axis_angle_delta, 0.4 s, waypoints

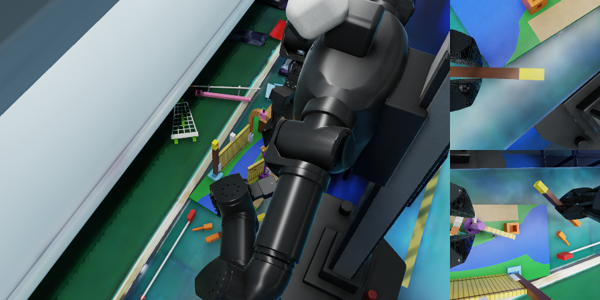R 161 -11 161, 10 50 -86, 98 -18 1, 20. L 150 229 55, -7 -13 -99, -75 66 -3, 14. Camera -68 731 1265, 26 -50 -83, -89 -46 0

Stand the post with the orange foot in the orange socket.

right position: 0.0 0.0 0.0; gripper: 2.0
left position: 2.5 -7.2 5.3; rotation: -0.83 0.48 0.29 24.6; gripper: 0.0
